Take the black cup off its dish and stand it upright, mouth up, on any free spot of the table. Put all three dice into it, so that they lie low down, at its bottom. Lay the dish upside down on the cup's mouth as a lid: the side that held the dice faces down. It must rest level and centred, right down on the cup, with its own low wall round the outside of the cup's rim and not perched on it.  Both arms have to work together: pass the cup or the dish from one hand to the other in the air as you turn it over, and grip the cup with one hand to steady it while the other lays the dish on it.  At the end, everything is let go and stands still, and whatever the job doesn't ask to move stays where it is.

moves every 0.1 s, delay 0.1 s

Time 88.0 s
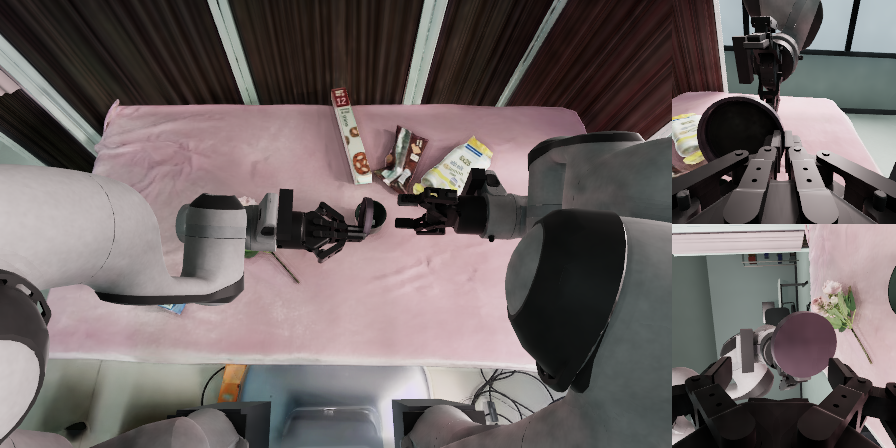C566 R525658326400505508505600495085e557558260 L509665320599517500501496400004e425556255

R492501490505496505500 L502473513505498484496
R492501490505496505500 L501473513505498484496
R494502492504497503500 L501475512506498487496
R496503495502498502500 L501477511506498489496
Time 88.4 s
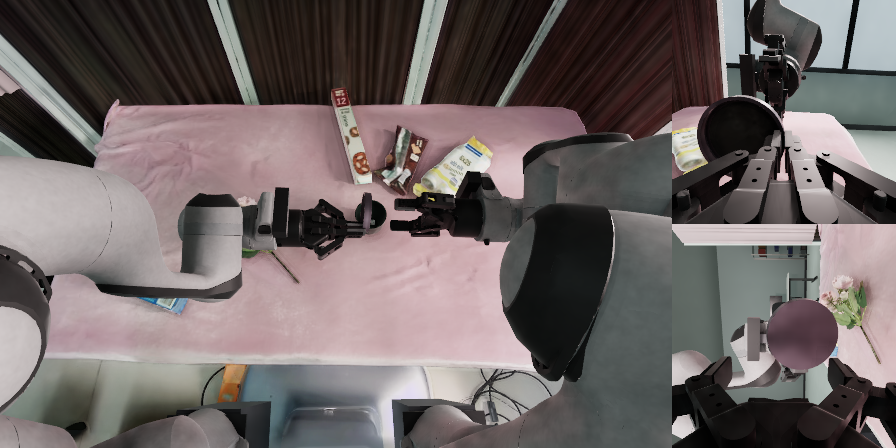C566 R523658325400501506501600498085e557559261 L509664321600509500501495400004e423558259

R498503496 L501479510506498491496
R498502497 L502479508506498492496
R498502497 L502479508506498493496
R498502497 L501479508506498493496
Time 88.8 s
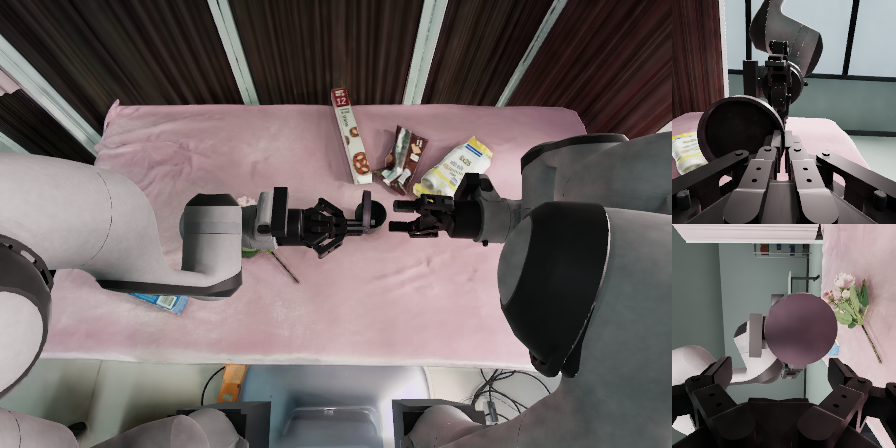C566 R522658324400501505500600499085e557559262 L510662322600505501501496400004e422559260

R499502497 L501482507505499495496
R499502498 L501488504503499497496
R500501498 L501493501
L502497498
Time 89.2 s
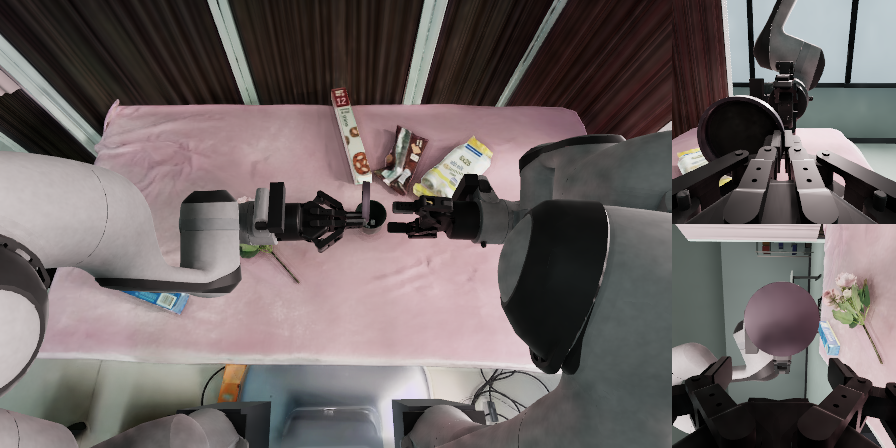C566 R522658324400500505500600500085e557559263 L509659324600500502502500400004e422559260

L501499497
L500500497
L499500498
L499501498
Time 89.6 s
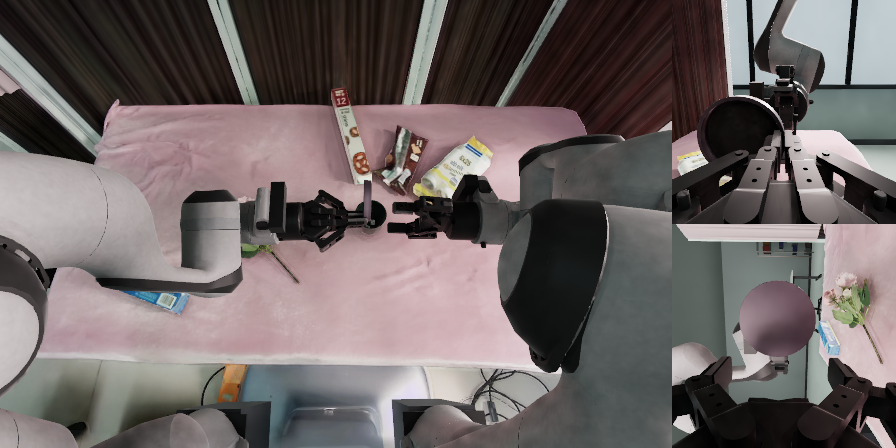C566 R522658324400500505500600500085e557559263 L510658324600499502502500400004e422559260

L499501498
L499501498
L499501498
L499500498
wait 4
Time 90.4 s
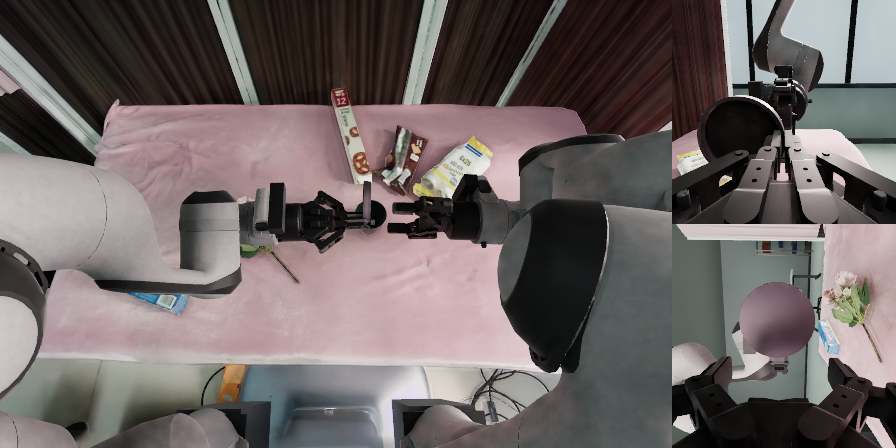C566 R522658323400500504500600500085e557559263 L510658323600500502502500400004e422559260

hold
R493499500
R487498499
R476497498
R467497498
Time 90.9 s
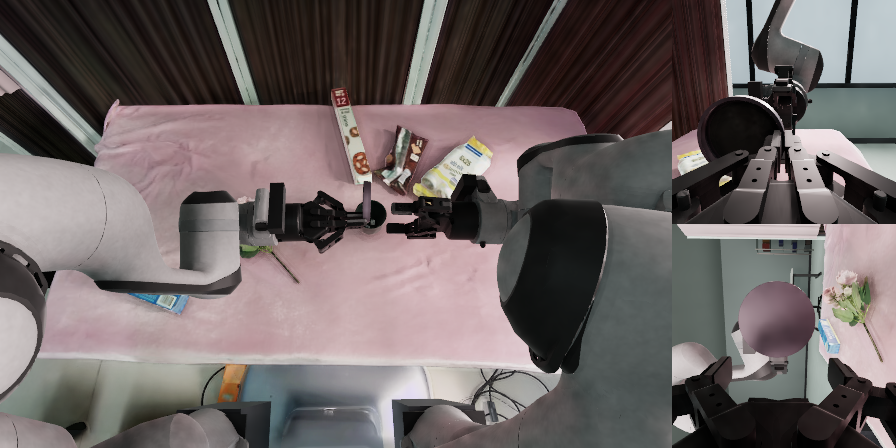C566 R520658323400499503499600500085e556559263 L510658323600500502502500400004e422559259

R464497501
R463499503500503499500
R472500510499504498500
R480501516499505498500
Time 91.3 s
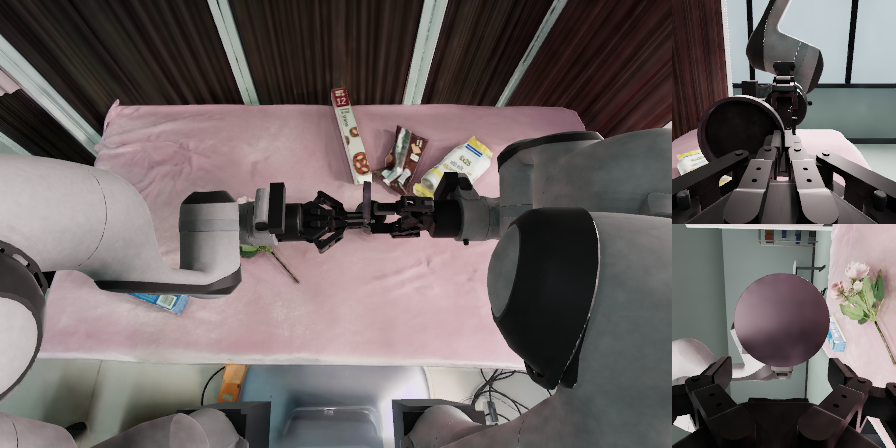C566 R511657323400499499499600501085e554559262 L510658323600500502502500400004e422559259

R489502522498505498500
R494502524498505498500
R496502525498504498500
R496504523497504498500
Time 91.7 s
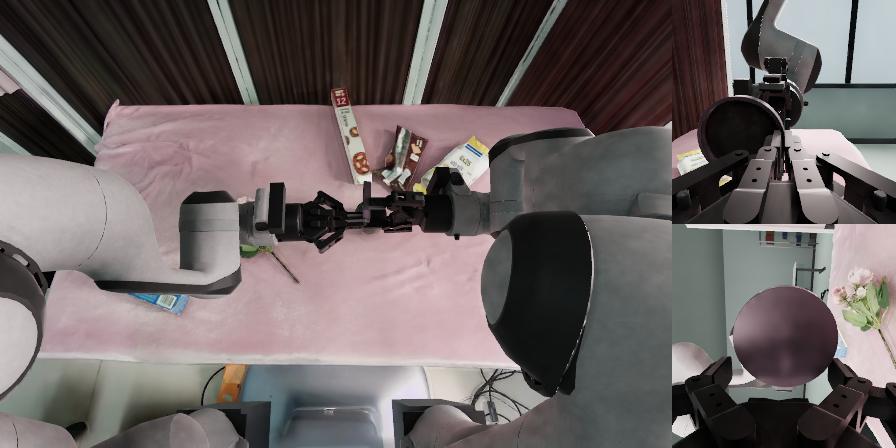C566 R509656326400499500499600502085e553559262 L510658323600500503503500400004e422559259

R496505523497504499500 L500502499
R497505524497505499500 L501502498
R497505525498505499500 L501502498
R497504523498504499500 L501502498
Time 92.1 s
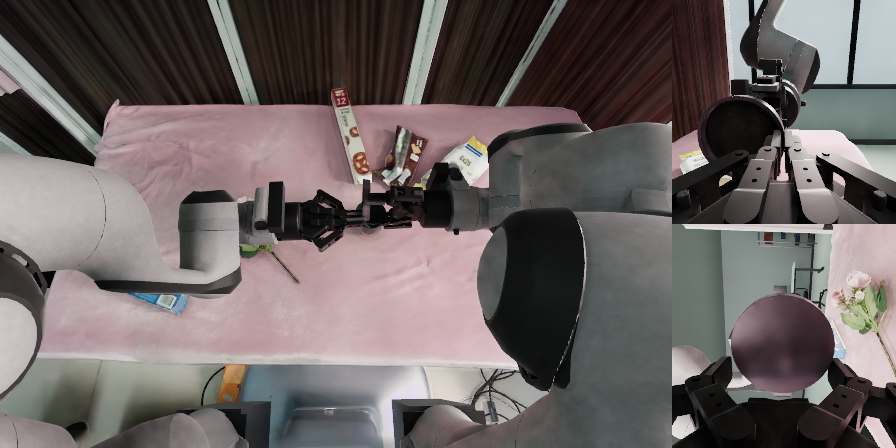C566 R509657328400499500499600502085e553559263 L509658324600500503503500400004e422559259

R496503520498504499500 L501502498
R496503517497504500500 L501502498
R497503513497504500500 L501502498
R498502509497504500500 L501502498
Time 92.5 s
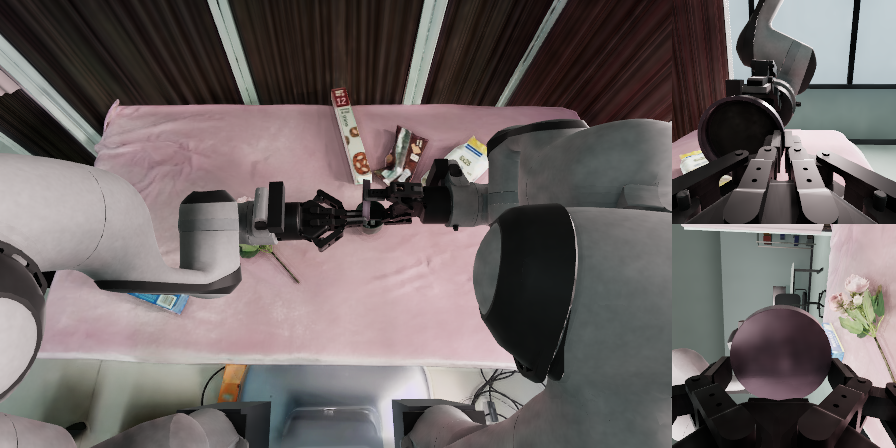C566 R509657330400500500500600502085e553560264 L509658324600500503503500400004e422559259

R498502509497504500500 L501502498
R498502509497504500500 L501502498
R498502509497504500460 L501502499
R498502509497504500460 L501501499
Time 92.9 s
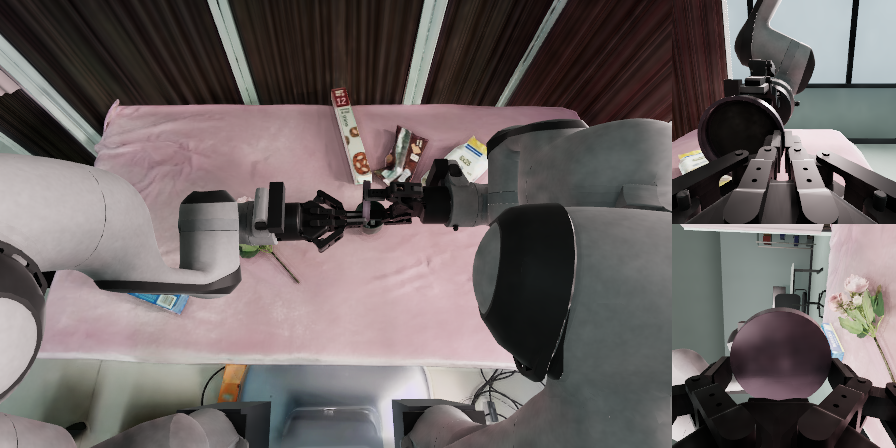C566 R509657330400500500500600502083e553560264 L509658324600500503503500400004e422559259

R498501509497504500460
R497500508498504500460
R497500508499504500460
R497500507499503500460 L501500498
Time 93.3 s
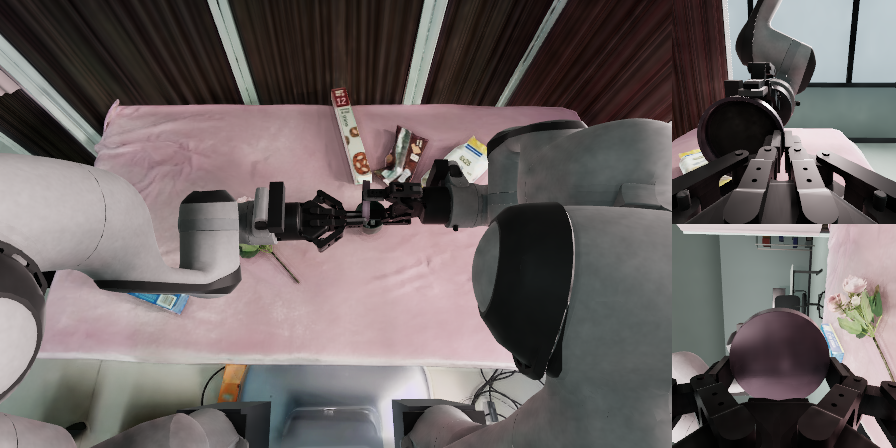C566 R509658331400500502500600501080e553560265 L509658324600501503503500400004e422559259

R498499506 L502500497
R498499505 L502500496
R498499504 L503500495
R498499504 L503500495
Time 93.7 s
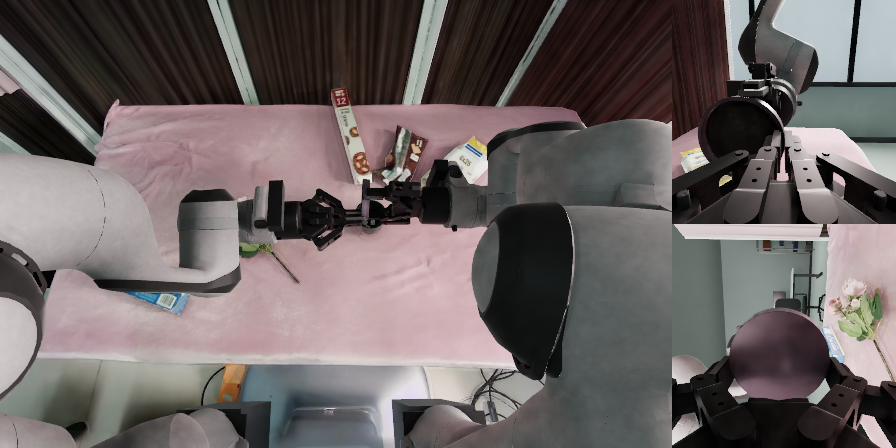C566 R509658331400499503499600500080e553560265 L509658325600501503503500400004e422559259

R499499504 L503500495
R499499504 L503500495
R499499504 L503500495
R499499504 L503500495
R499499504 L503500495
R499499504 L503500495
R499499504 L503500495
R499499504 L503500495
R499499504 L503500495
R499499504 L503500495
R499499504 L503500495
R499499504 L503500495
R499499504 L503500495
R499499504 L503500495500501499521
R499499504 L503500495500501499521
R499499504 L503500495500501499519
L502500496500501499510
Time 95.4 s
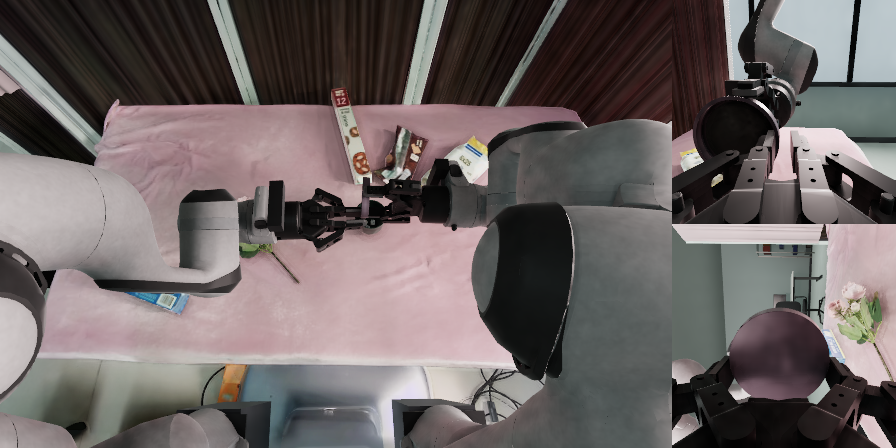C566 R509658333400500506500600499080e553560265 L510658324600501503503499400024e422559259

R498499497 L501499498
R498499497
R498499497
R499499497
R499499498
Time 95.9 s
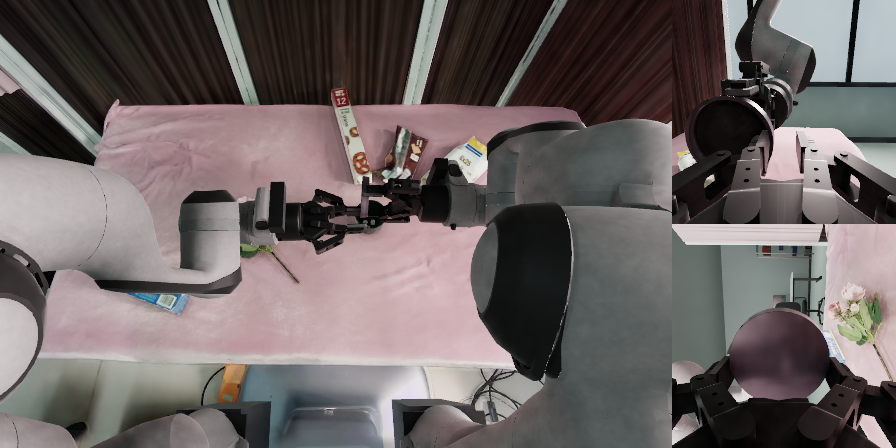C566 R509658333400500505500600499080e552560265 L510658324600501503503499400025e422559259

R500499498
R500499498
R500499498 L495499499
L490499499
L478503501501501501500
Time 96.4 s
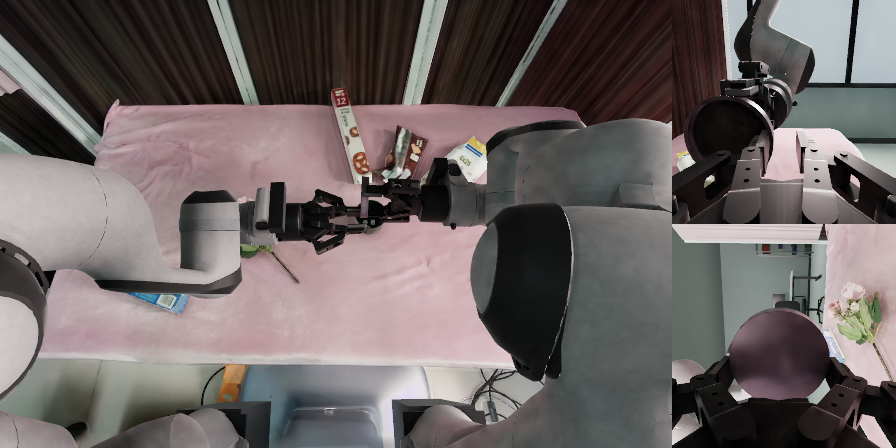C566 R509658333400500504500600500080e552560265 L510658323600500502502499400025e422559260

L468506503501501502500
R503501501499502499490 L469520511501502508540
R507502503497505497490 L471533521501502513540
R510502504497506497490 L478533524500501513540
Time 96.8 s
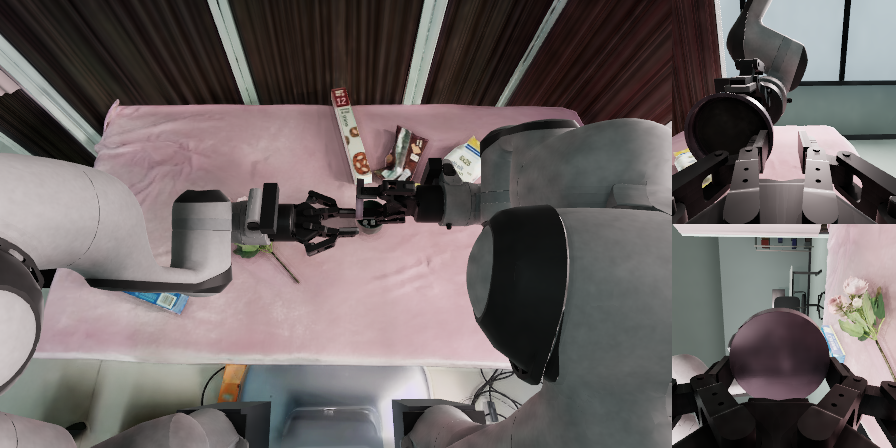C566 R507658332400501503501600500080e552560264 L504661322600505498498501400037e420560261

R508502504494508496490 L487536533500500514540
R504505502492509495490 L494537540500501516539
R500507499490511494490 L497540544500502518530
R498509497488512493490 L499542547500502519521
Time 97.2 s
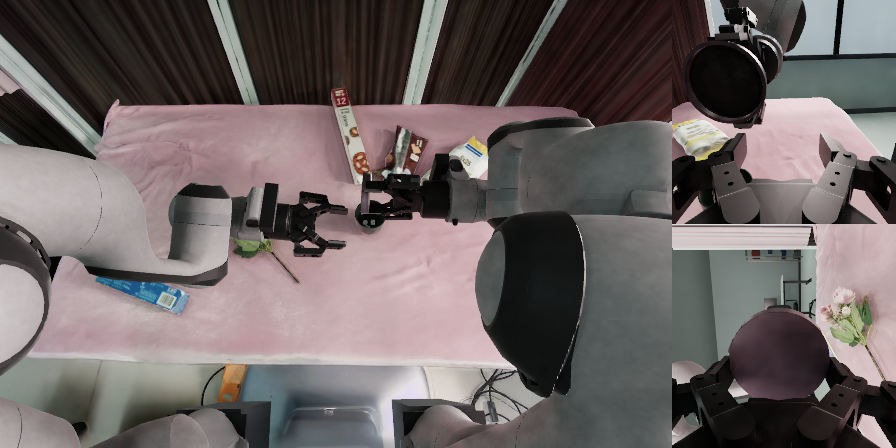C566 R510658335400506508506600496080e553559262 L502671325598516494494502400069e419562265

R497509494488513492490 L499543549500501519512
R496509493487513492490 L498544549501501519500
R496509493487513491490 L497544549501501519500
R496509493486514491490 L496544550501500519500
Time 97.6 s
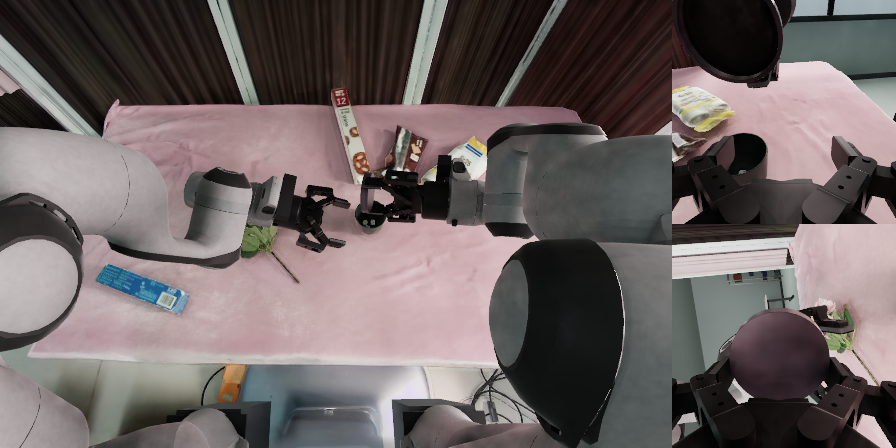C566 R510660337403516517514598484080e553555255 L504684332593534488487502401085e421567272

R496509493487513492490 L496539549501499517500
R496510493486514491490 L495533545501498514500
R497512493485515490490 L495527542500498512500
R497514493483516488490 L493517536500497509500
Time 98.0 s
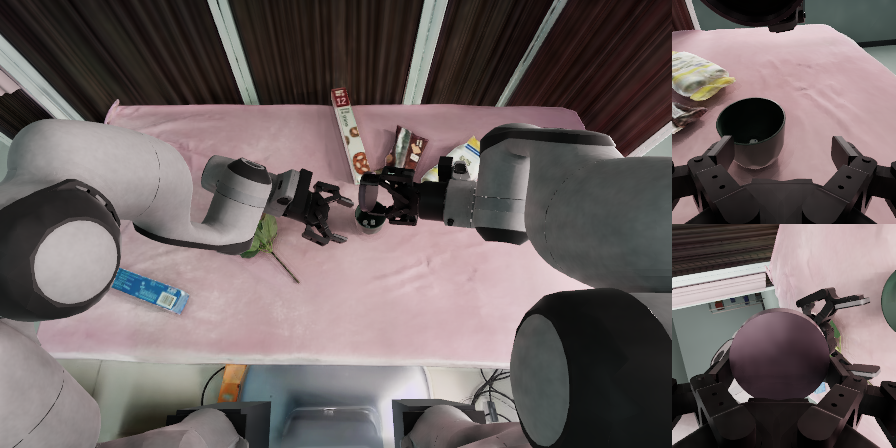C566 R511663339409531528521592468080e553552246 L505697339586548483481500402085e424574279

R497514492482517488490 L492508532501495507500
R497514492482517487490 L492502529501494505500
R497515491482517487490 L491499526501494504500
R498516491482517487490 L491498525501495504500
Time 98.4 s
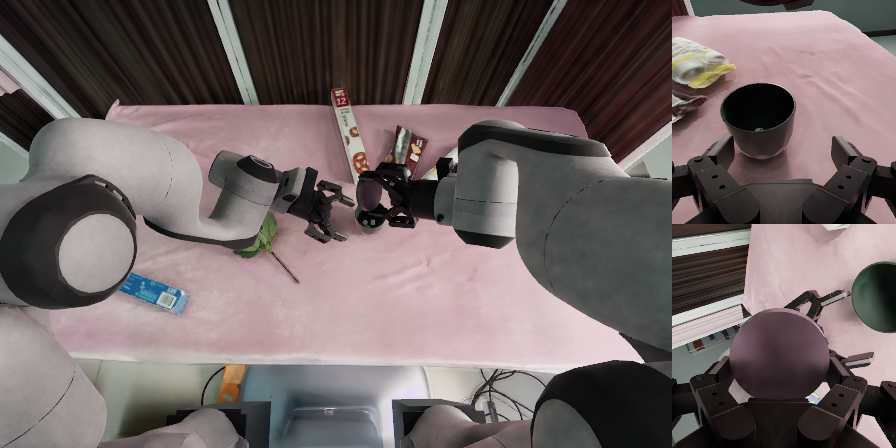C566 R511665341418546535526583451080e553550239 L506699340585550483480500402085e425576281

R499517491482517487490 L491498525501495504500
R500518492482517487490 L492497521501495503500
R500519492482517487490 L495498514500497502500
R501520492482516486490 L498499506
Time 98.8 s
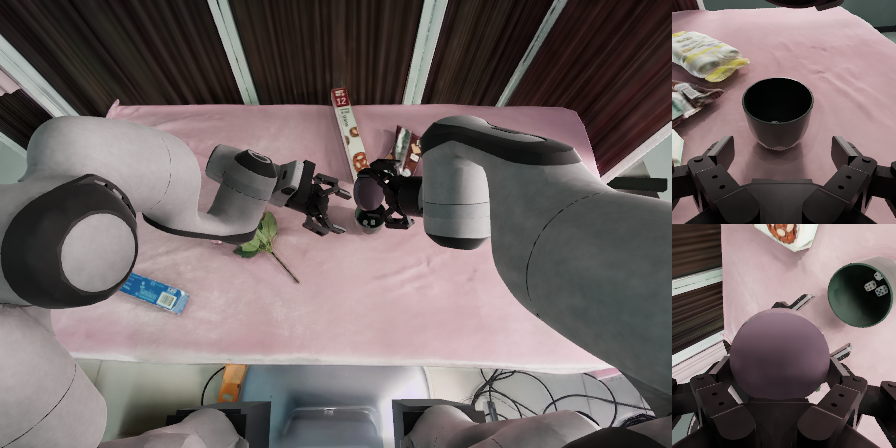C566 R511668343434563540524569432080e552549234 L503699347584553487485500401085e426576281

R502520493482515485490
R502520496482515485490 L501501498
R502520498482515485490 L501501498
R502521499482515485490
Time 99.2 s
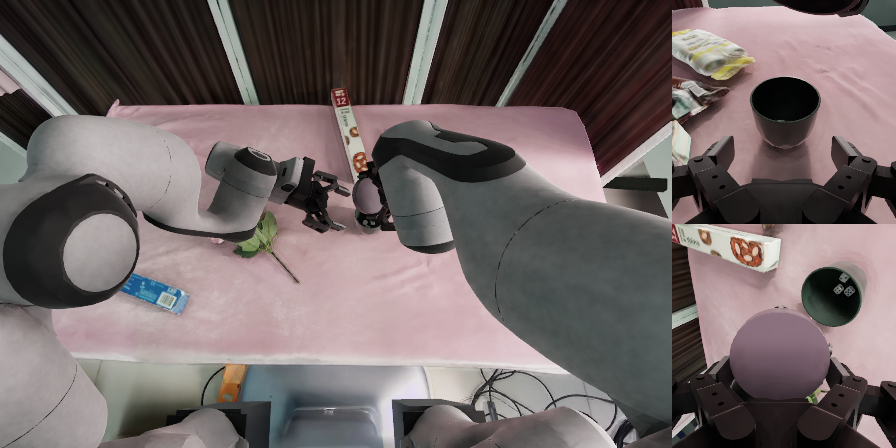C566 R512670342449578537520553417080e550549234 L503698347584553487485500401085e426576281

R503524500482516484490
R503526501482516484490
R504527501481516484490
R505527502481517484490
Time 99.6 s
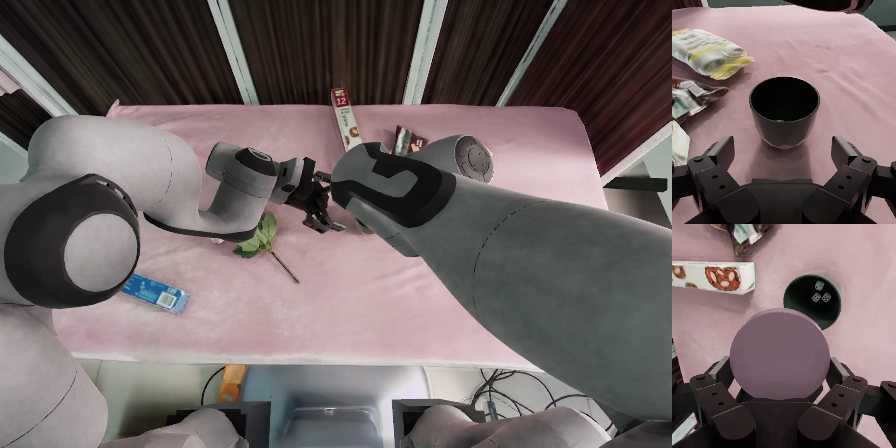C566 R512672343464588530514537408080e548550235 L503699347584553487485499401085e426576281

R506527503481517484490
R506526502481517485490
R506525501481516486490
R505523500485512489490
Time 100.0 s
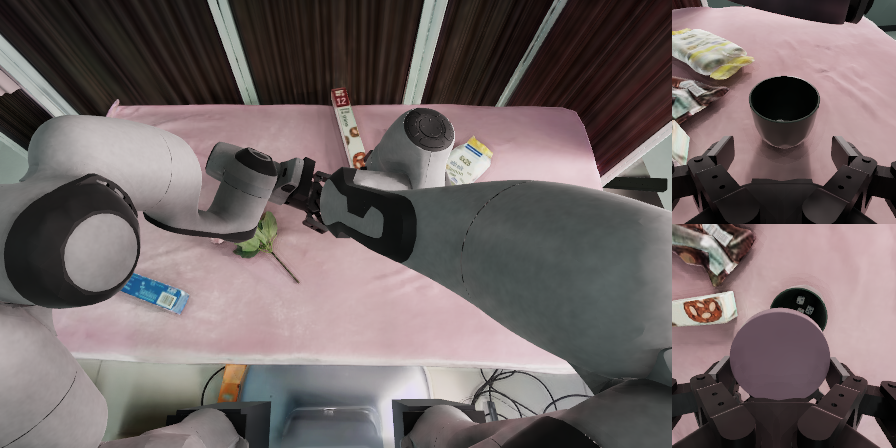C566 R512675344482596520502521402080e547550240 L503699347584553487485499401085e426576281

R504522501485511489490
R504523500484511488490
R504521499487508490490
R504519500489506491490
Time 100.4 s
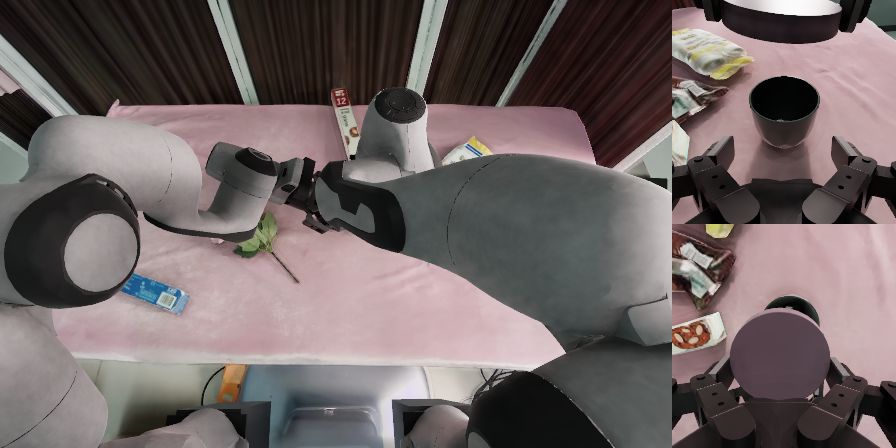C566 R513678345492599510490509401080e545552245 L503699347584553487485499401085e426576281

R503518498490505492490
R503517496492503494490
R502515496494501495490
R502514494495500496490
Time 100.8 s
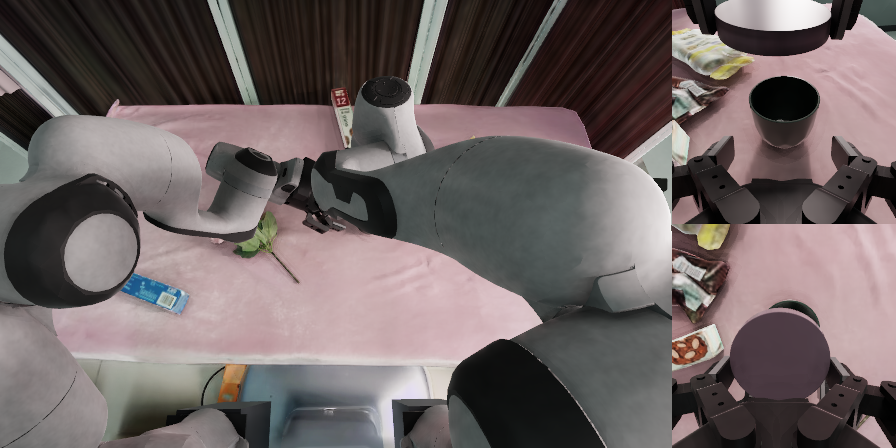C566 R513679347497600504485504401080e543553249 L503699347584553487485499401085e426576281

R502513493495500496490
R502512493496499496490
R501511495497499497490
R500508497
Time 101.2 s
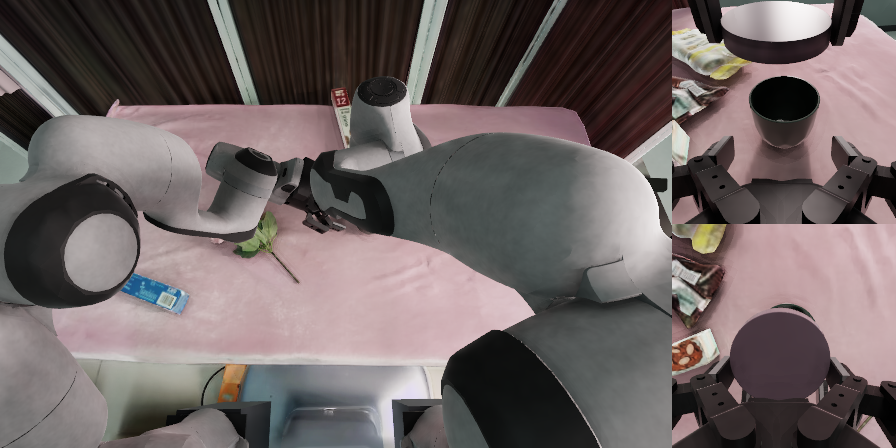C566 R514681346500600501485501401080e542554250 L503699347584553487485499401085e426576281

R500504498
hold
hold
R500498500
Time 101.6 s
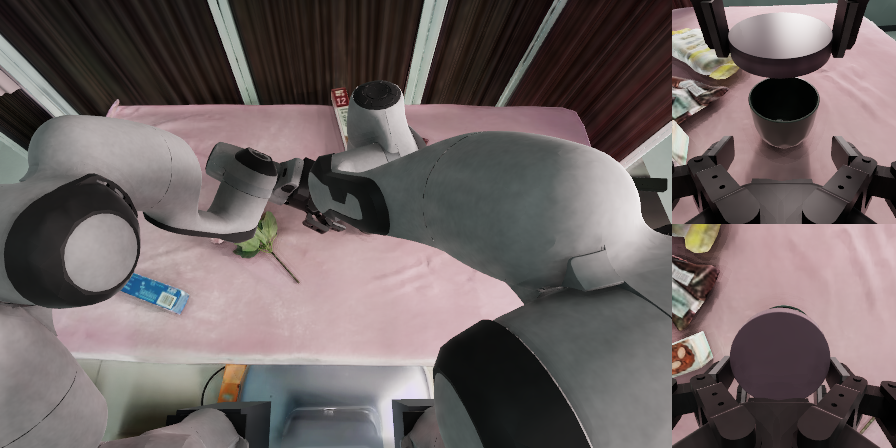C566 R514683345501600500485500401080e542555251 L503699347584553487485499401085e426576281

R500498500
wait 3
R501499499
hold
hold
R501499499 L504503500
L509507500
L518513499
L526518499
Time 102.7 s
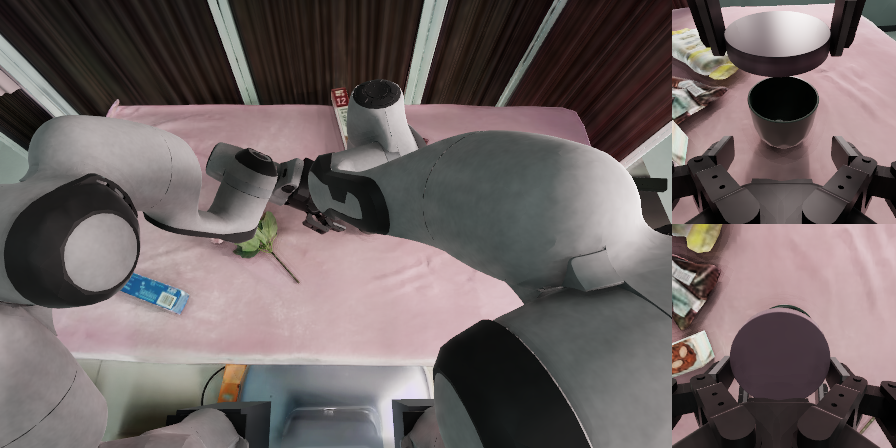C566 R514683346501600500485500401080e542554251 L504699346584553486484499401085e426577282

L531521501
L532520503
L530517507
L526514510501497499500
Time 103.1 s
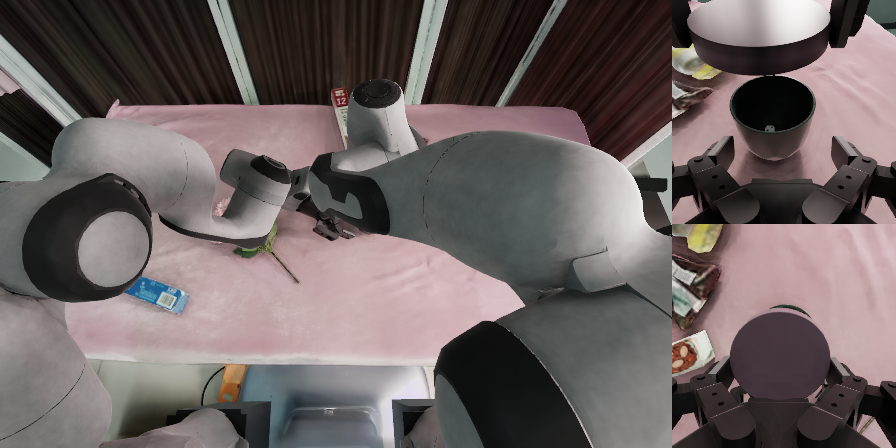C566 R514682346500600500485500401080e542554251 L510704343583554485483499402085e428579284

L521512511501497499500
L518510511501497499500
L515509511501497499500
L515508510501497499500
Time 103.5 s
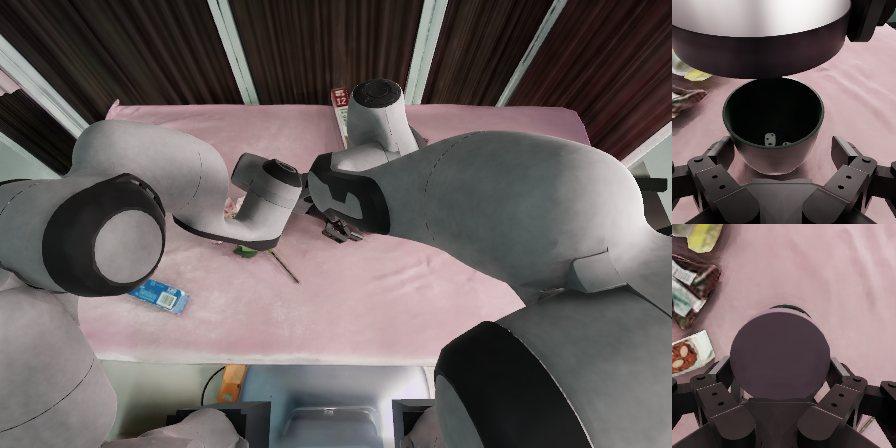C566 R514682346500600500485500401080e542554251 L515707343583554485483499402085e430582286

L515508510501497499500
L512506507501497499500
L508505505
L506504505
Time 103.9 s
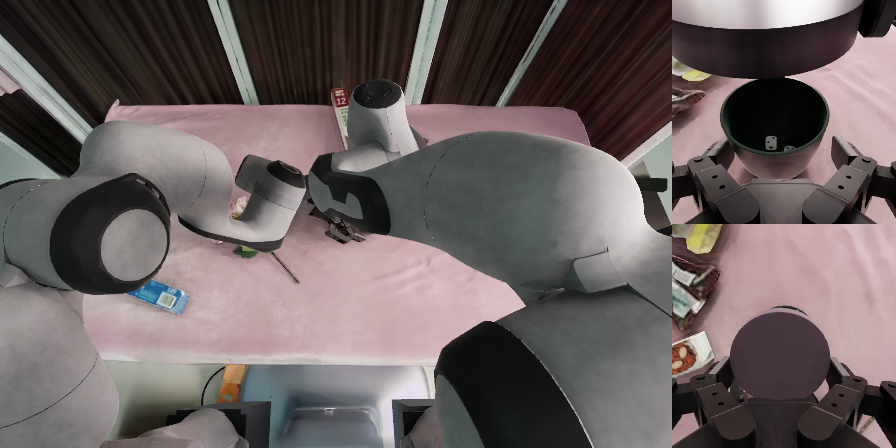C566 R514683345501600500485500401080e542554251 L516708343583554485483499401085e430583287

L505504506
L505503506
L505503505
L505503505501498499460
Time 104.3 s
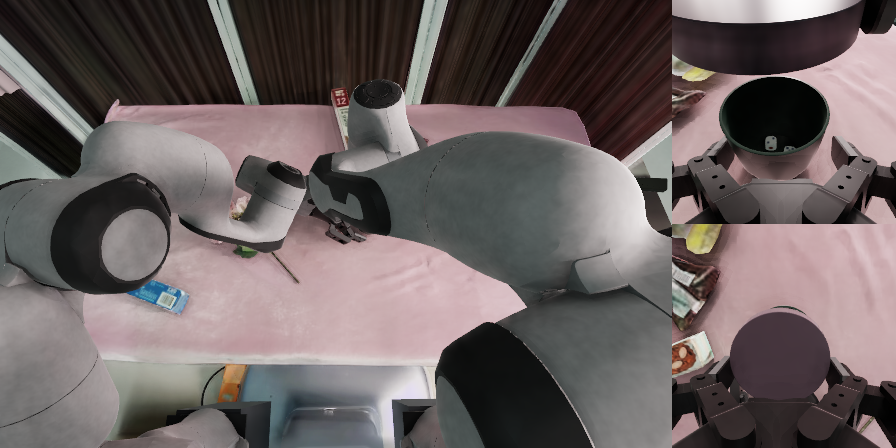C566 R514682345501600500485500401080e542554251 L516708343583554485483499401085e430583287

L505503505501498499460
L505503505500498500460
L505503504500499500460
L504503503500499500460
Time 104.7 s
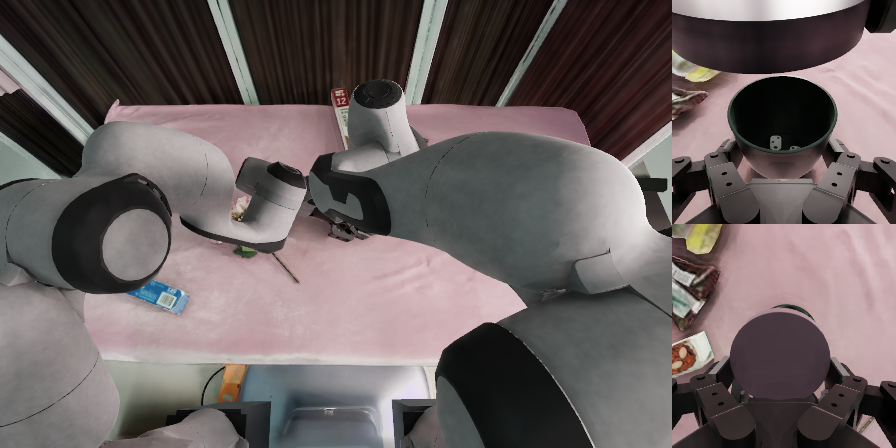C566 R514682345501600500485500401080e542554251 L517708344584553487485500401068e430583287

L502503503500500500460
L500503502500500500460
L499503501
L499503501
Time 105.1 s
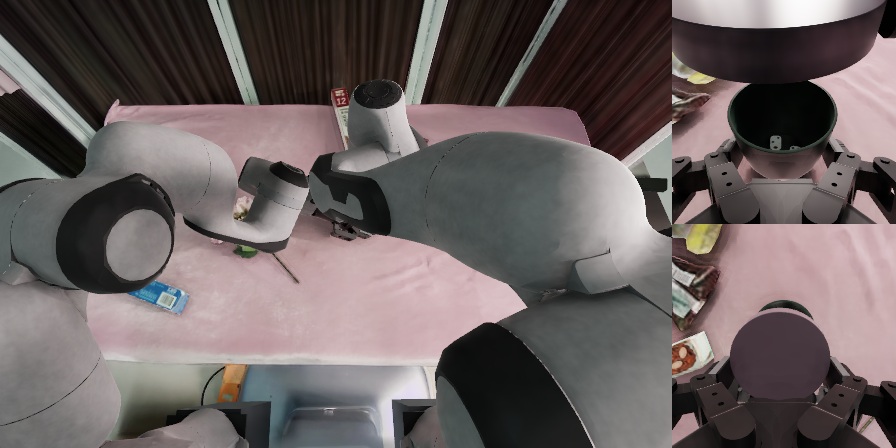C566 R514682345501600500485500401080e542554251 L518708344584553487485500401068e431584287

L498503500
L498503500
L498503500
L498503500
L498503500
L498503500
L498503500
L498503500
L498503500
L498503500
L498503500
L498503500
L498503500
L498503500
L498503500
R502505500500500504490 L498503500
R504509500501500507490 L498503500
R507517499501500513490 L498503500
R509523498502500518490 L498503500
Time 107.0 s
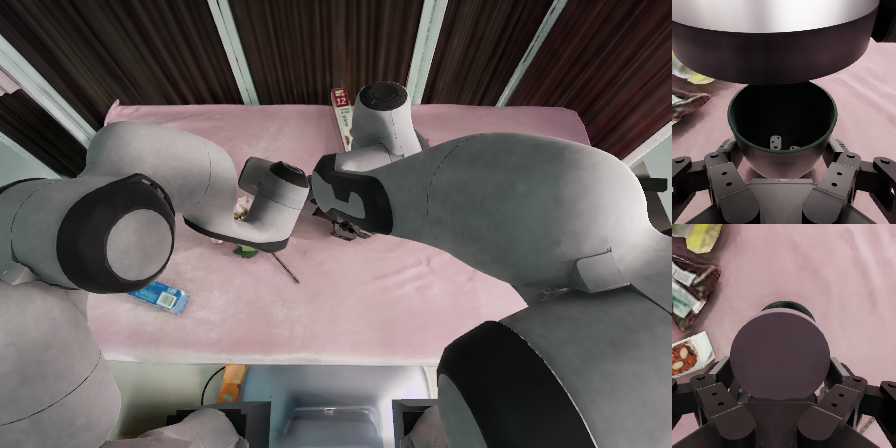C566 R515684345496600501485501401080e543554251 L518708344584553487485500401068e431584287

R508526498502500516490 L498503500
R506527499501500513490 L498503500
R500523499501499508490 L498503500
R494518501500499505490 L498503500
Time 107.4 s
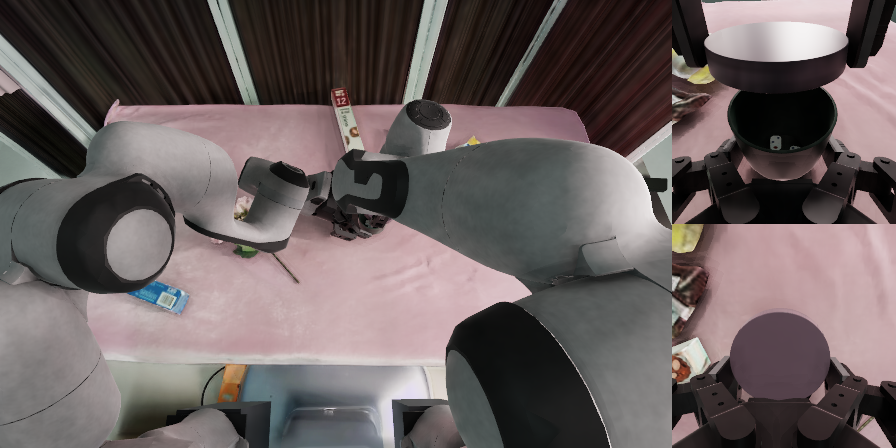C566 R519690344483598503484500401080e544555253 L518708344584553487485500401068e431584287

R492512500 L498503500
R492507500 L498503500
R493505500 L498503500
R494504501 L498503500
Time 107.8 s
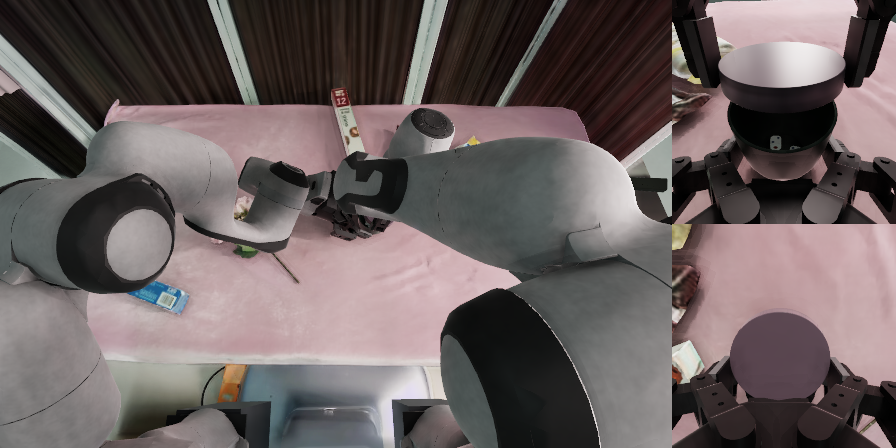C566 R519693344481598503485500401080e544556255 L518708344584553487485500401068e431584287

R495503501 L498503500
R495503501 L498503500
R495506501 L498503500
R496508501 L498503500
R497511502 L498503500
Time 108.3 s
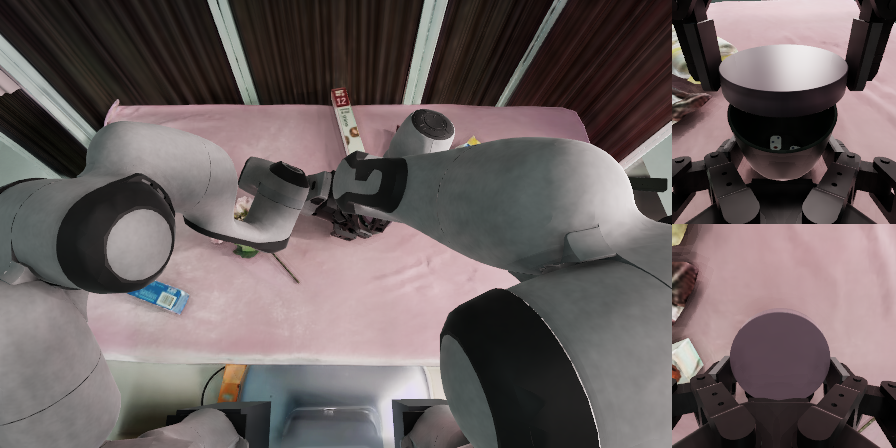C566 R518693344480598503485500401080e544556255 L518708344584553487485500401068e431584287

R498512502 L498503500
R497512502 L498503500
R496511503 L498503500
R493508504 L498503500
